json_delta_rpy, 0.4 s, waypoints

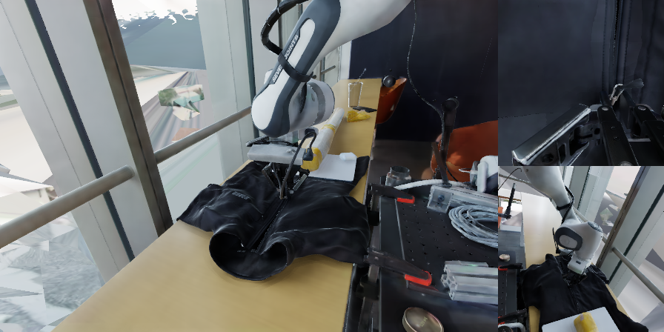R 580 -12 24, -2 3 -100, 100 5 -1, 14. Camera 357 552 408, 47 -78 -42, -87 -48 -9

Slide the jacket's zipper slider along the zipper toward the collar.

{"arm": {"position": {"x": -0.9, "y": 54.0, "z": 1.9}, "rotation": {"roll": -1.8, "pitch": -1.0, "yaw": -0.6}, "grip": 0.00}}
